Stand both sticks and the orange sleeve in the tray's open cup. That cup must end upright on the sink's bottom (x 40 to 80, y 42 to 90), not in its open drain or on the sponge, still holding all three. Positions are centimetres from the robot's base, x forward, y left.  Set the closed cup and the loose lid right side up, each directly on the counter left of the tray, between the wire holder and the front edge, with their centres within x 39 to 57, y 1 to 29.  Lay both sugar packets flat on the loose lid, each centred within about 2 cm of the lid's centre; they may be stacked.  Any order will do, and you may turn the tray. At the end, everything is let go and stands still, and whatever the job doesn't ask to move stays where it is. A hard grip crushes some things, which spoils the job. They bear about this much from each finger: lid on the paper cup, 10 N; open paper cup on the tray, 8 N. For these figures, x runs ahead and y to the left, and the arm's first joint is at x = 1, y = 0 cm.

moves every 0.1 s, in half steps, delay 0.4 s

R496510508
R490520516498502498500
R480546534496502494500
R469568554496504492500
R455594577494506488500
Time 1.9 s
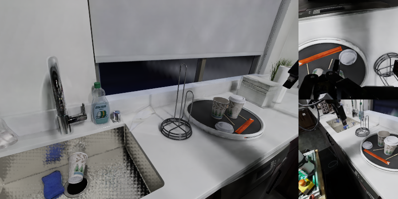C524 R625539368480597513408486464085e658463242

R445612591492506486500
R441622601490508486500
R440622609490508486500
R438622615490508486500
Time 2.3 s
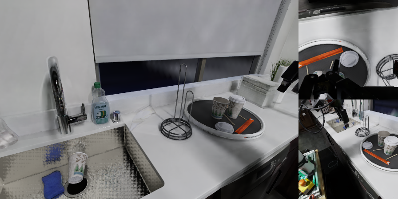C524 R623545371482598511407487464085e656461248

R438622617490508486500
R438620615490508486500
R440618613490508486500
R445612601494508490500
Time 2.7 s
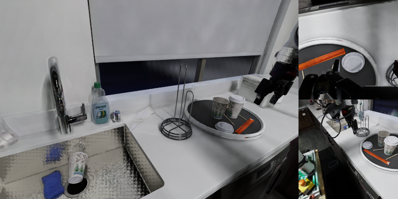C524 R616563382489599507406492467085e648457268

R453604591496508492500
R463594573498506496500
R473584558
R479570546
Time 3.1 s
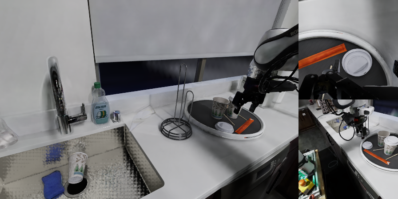C524 R609581395497600502405498470085e636460291

R483558536
R484542530
R484528524
R486514520
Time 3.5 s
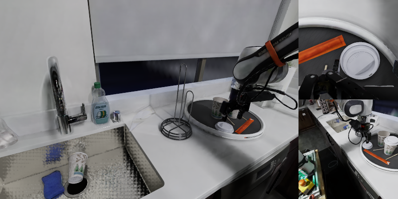C524 R605596404501600499404501472085e629467307

R488504518
R488498514
R490496514
R490496512
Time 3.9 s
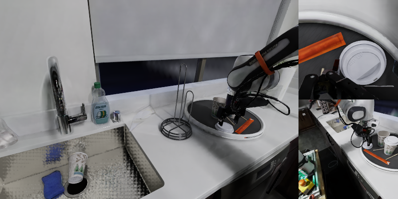C524 R604604406501600499404501473085e626470312

R490498512
R492498510
R494500506
R498502504
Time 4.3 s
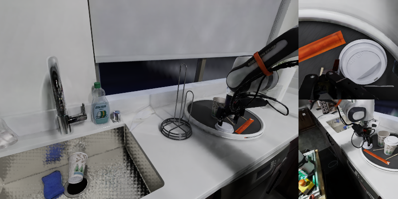C524 R604604407501600499404501473085e626471313

hold
hold
hold
hold
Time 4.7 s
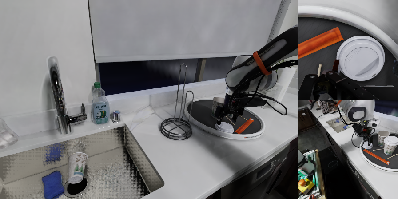C524 R603604408500600500404500474085e626471313

hold
hold
R502502502
R504504506
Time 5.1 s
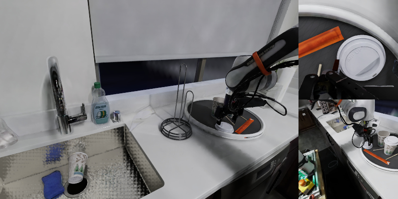C524 R603604408500600500404500473085e626471313

R506510508
R506516512
R504522508
R502526506
R500528504
R498528502
R498524502
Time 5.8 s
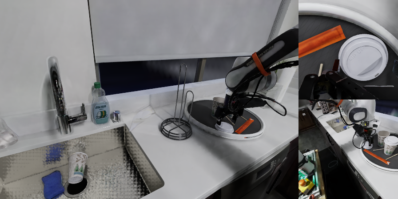C524 R604605409500600500404500473085e625472314

R500518502
R500510502
R500506502
R502506500500500500479
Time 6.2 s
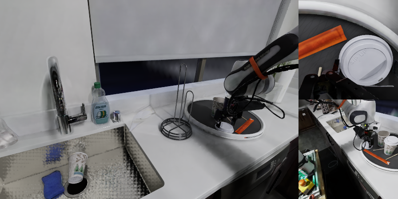C524 R604609409500600500404500473085e625473316

R500504500500500500479
R502506498498500500481
R504514490498500498488
R504512490498500498488
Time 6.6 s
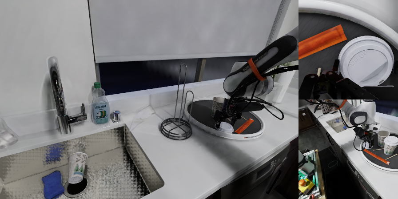C524 R604610410500600500404500473084e624474317

R504510490498500498488
R504502490
R504494490
R504468490
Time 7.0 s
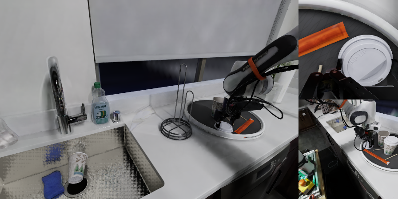C524 R603609411499600501404500473077e624474317

R504444490
R504428490
R504418488
R508432486
R510452484
R512470482496500496490
R514480482496500494490
R514482482496500494490
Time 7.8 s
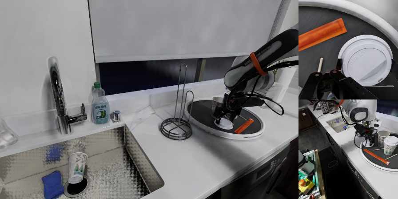C524 R602603412498600502404499473077e625472315

R512482486
R508484490
R502490492
R500496492
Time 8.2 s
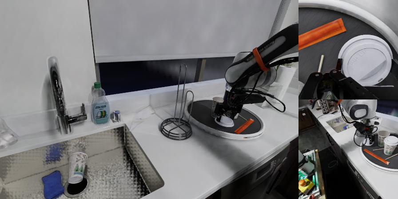C524 R603601411499600501404499472077e626471313

R498502494
R500504496
R500504500
hold
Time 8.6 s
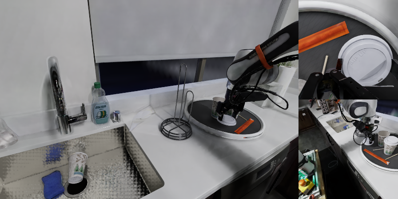C524 R604598410500600500404500473077e627470312

hold
hold
hold
hold
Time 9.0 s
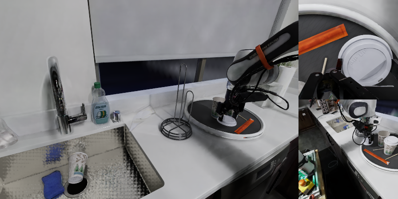C524 R604598409501600500404500473077e627470311

hold
hold
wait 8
R492502492
R484504484500496500490
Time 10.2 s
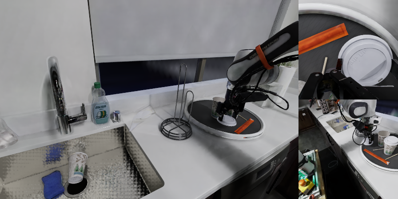C524 R604598410500600500404500473077e626470311

R466506464500490500490
R449506447500486500490
R431506425500480502490
R421504409500476502490
R419504403500474502490
R421504401500474500490
R435514411500480500490
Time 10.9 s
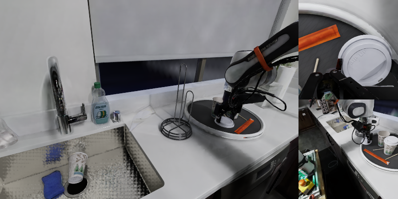C524 R599600406501600500405501469077e625469310

R445524423500484500490
R463538443500490500490
R475550456
R486554472
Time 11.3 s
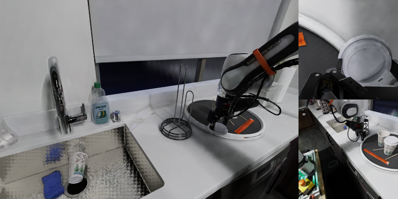C524 R585602394500600500410500456077e623467306

R490558482
R492550490
R494542494
R494530498
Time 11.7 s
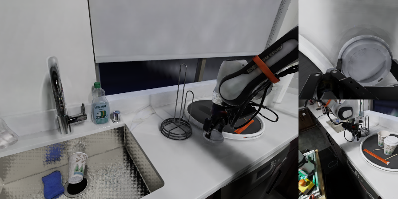C524 R578606385500600500413500451077e621467305

R494522498
R494514500
R494510500
R494508498500502500514
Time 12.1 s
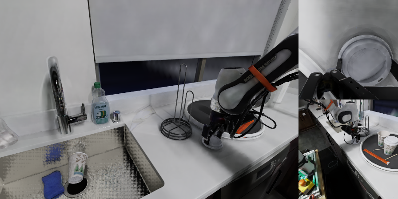C524 R578613383500600500413500451077e619469307

R494508498500502500509
R496508498500502500509
R496510498
R498496500
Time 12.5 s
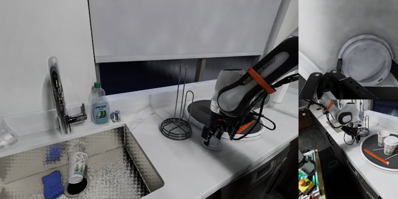C524 R578614384500600500413500451077e619470308

R500480500
R500442502
R500404502
R502384500
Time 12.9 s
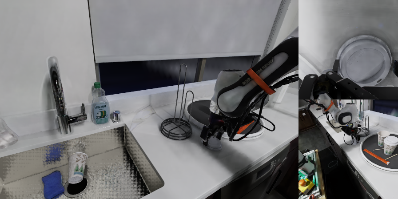C524 R577615383500600500413500451085e619470308

R506374494
R508406490
R512440488
R512470486
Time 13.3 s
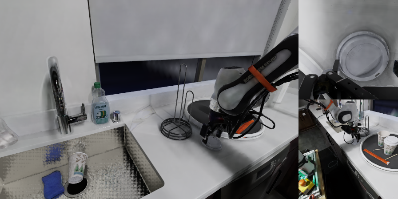C524 R576610384500600501413501451085e620469306

R512486486
R512490486
R512490488
R510488490
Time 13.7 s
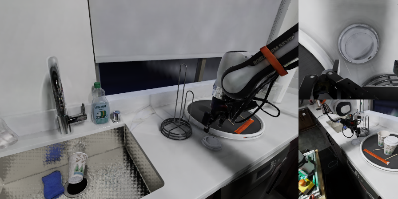C524 R576598385499600502413500451085e624464300

R508488494
R506488498
R504492500
hold
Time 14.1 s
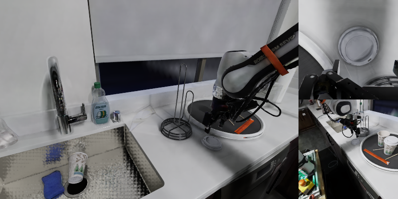C524 R577598384500600501413500451085e624464299

hold
R500504498
R500504498
R500504498
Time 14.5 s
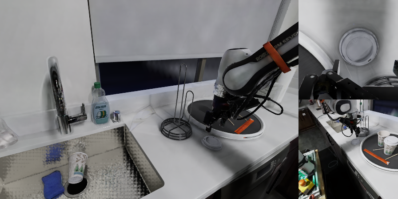C524 R577596384500600500413500451085e625464298

hold
hold
hold
hold
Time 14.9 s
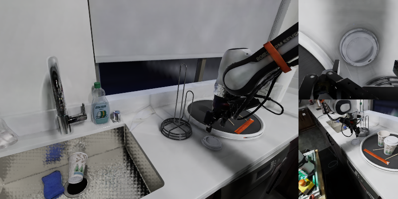C524 R578596383501600500413500452085e625464298

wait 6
R508496508502494502500
R518492514504488504500
R542482529506474508500
R565472539508464512500
R591458551510452516500
R609450556512444520500
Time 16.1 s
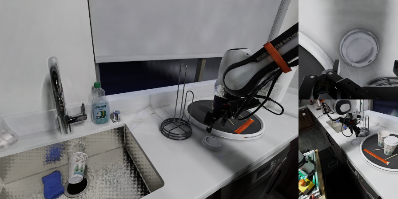C524 R578596383501600500413500451085e625463298

R615444558514440522500
R617442558516436522500
R611444560518438524500
R607448561518442526500
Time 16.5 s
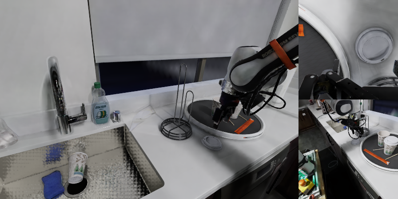C524 R587593390496600504424499435085e629462297

R603458561520454532500
R599462565523464538500
R593470571525482548500
R591476577527494554500
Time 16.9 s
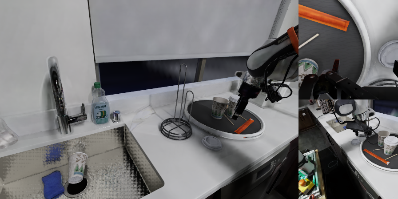C524 R606585400484598509448499415085e635461295

R591484583527502558500
R591492589529506560500
R591496595529508562500
R591498599531510562500
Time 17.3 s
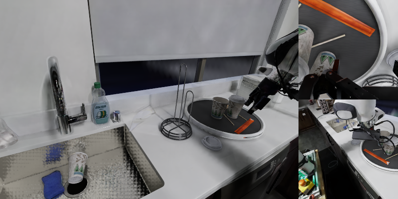C524 R623580408464592517460501408085e640461295

R573504599529510556500
R557512597529508552500
R521524588525506544500
R495534582523506538500
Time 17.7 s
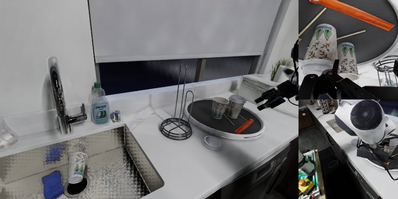C524 R638578416440573531455501411085e645464302

R473540572520504530500
R461538563518504524500
R465528552514502518500
R475516544514502516500
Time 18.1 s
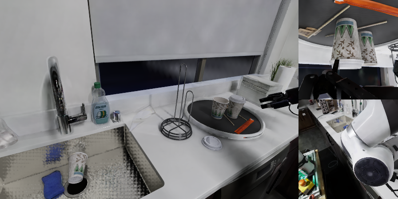C524 R648579425427553543448499414085e650470314

R489502536512502512500
R496494530510500510500
R500490526510500508500
R500490524508500508500
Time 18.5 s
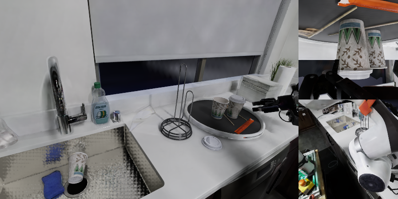C524 R643586431424543548446498416085e651476322

R500492524508500506500
R498492522508500506500
R500496520506500506500
R500500514504500504500
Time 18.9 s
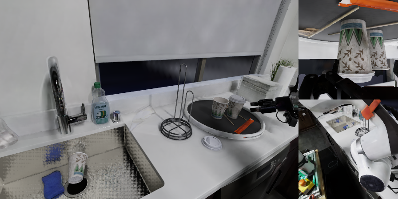C524 R642587432423541549446499416085e651477323

R500502508
hold
hold
hold
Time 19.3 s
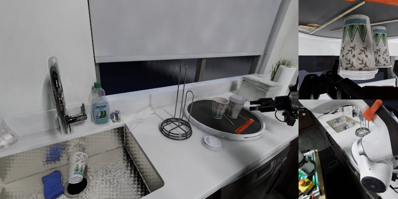C524 R642586434422538550446500416085e652478324

hold
hold
hold
hold
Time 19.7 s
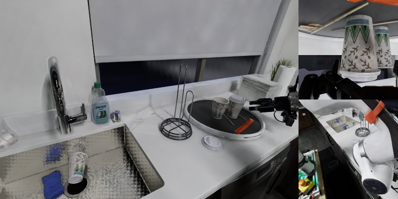C524 R642586435422537550446500416085e653479325

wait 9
R494502504
R486506512
R472512528
R461518545
R457526555
R459534561
R465540556
R469540550
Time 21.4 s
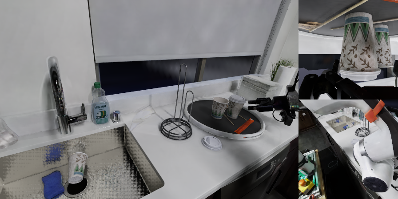C524 R639586436421537550446500416085e652479326

R473538540
R474536532
R480530526
R484528520
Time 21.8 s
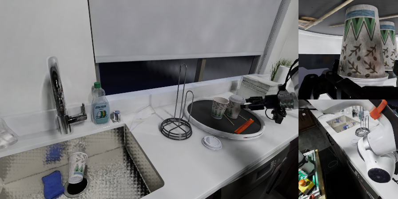C524 R632587441421536550447501415085e650481328

R492524520
R498522518
R502520518
R502520518
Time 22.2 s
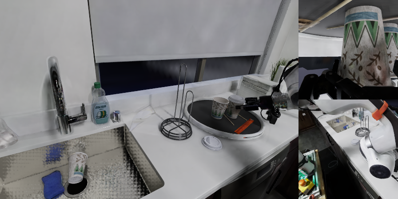C524 R628589443421536549447500415085e649483330

R502520518498502498470
R502518518498502498470
R502518516498502498473
R500516512498502498479
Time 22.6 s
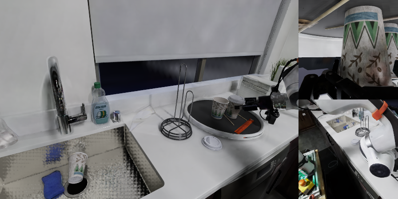C524 R627589443421536549447500415085e648483330

R502516508498502498479
R502514502500500498479
R502506500
R502500498
